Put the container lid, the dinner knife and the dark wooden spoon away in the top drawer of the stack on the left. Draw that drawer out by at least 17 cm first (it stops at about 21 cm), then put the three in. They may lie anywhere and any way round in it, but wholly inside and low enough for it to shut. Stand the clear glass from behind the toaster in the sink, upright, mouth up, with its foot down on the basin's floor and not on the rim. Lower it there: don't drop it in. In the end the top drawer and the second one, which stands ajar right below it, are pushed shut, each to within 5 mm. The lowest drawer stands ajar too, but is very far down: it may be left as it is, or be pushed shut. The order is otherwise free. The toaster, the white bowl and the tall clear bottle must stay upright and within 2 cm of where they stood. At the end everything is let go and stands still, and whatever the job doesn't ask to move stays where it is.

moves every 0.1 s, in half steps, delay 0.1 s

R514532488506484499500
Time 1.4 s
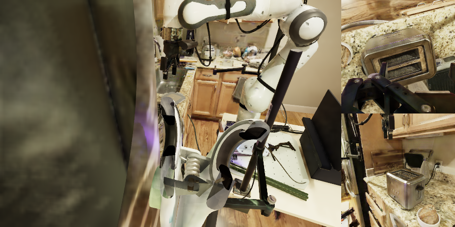C534 R498585446494599490454488412088e620521428

R527562476513468500500
R546602462520448498500
R559628455527436499500
R572640452530428498500
R578642455531424497500
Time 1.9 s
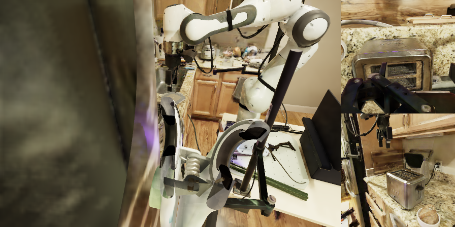C534 R503602438501600498481498402088e622521428

R579640459529422495500
R578638460529422495500
R574636462528422491500
R571636462527422489500
R570636461524422486500
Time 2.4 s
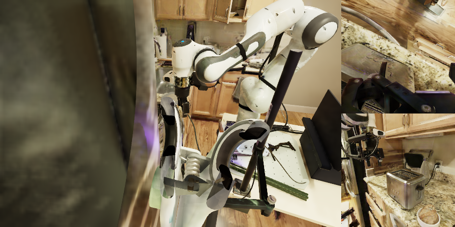C534 R517629427505599516529514405088e625522428

R564638459524422483500
R559644452522422479500
R554648446520424475500
R542650431516428477494
R531652417515432478494
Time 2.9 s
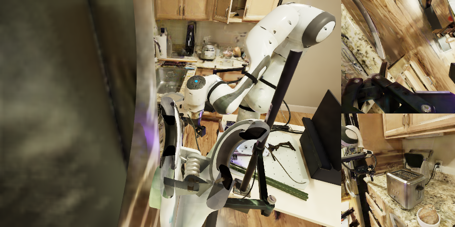C534 R529655418506594534571520432087e614521427

R514648396510442485487
R502646379505450491492
R479634360497462500482
R461626348492472507489
R446616341489482514478
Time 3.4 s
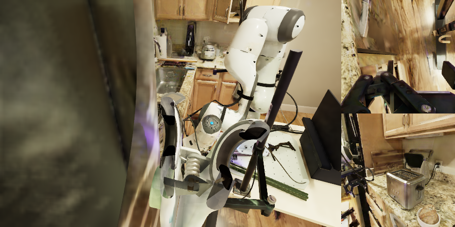C534 R531678399494591541590523463062e583524423

R437610336488488521488
R426608340489490530479
R417606348493490538489
R403606365499488553483
R393606375503486564493
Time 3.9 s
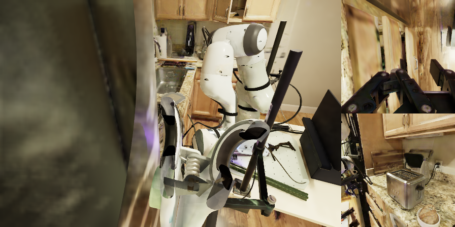C534 R520695371472590532588538471040e557539413

R389602393506486572491
R389598405508484576500
R392586424511486576500
R395578436512486574500
R411562451510490562500
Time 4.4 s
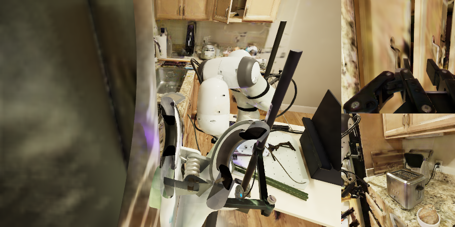C534 R502711356433567532565574483031e549560392

R426548461508490550500
R446528475504494534500
R460510483501496521500
R472496487500498513500
R478488492500500510500
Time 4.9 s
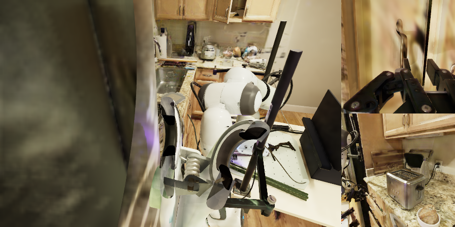C534 R495719352420552531551585488031e549575381

R482486493500498510500
R487488497499498507500
R491492498501498506500
R496494499
R498496499
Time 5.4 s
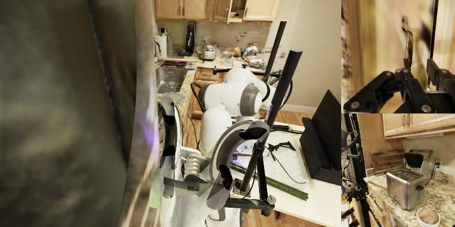C534 R493718351419549531548587489031e549576381

hold
hold
hold
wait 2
R481508508
R463514514
